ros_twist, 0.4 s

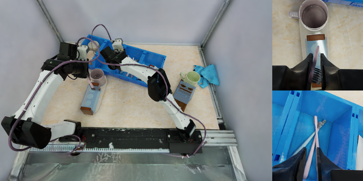R 470 49 140, 86 -26 -44, -15 -95 27, 19. L 285 247 222, 62 -15 -77, -21 -98 3, 13. Camera -184 -14 874, 49 -1 -87, 1 -100 2

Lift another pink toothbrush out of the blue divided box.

right_twist: {linear: {x: -0.004, y: -0.006, z: 0.000}, angular: {x: -0.01, y: 0.01, z: 0.01}}
right_gripper: {position: 0.019}
left_twist: {linear: {x: 0.001, y: 0.001, z: 0.000}, angular: {x: 0.00, y: -0.01, z: 0.00}}
left_gripper: {position: 0.000}
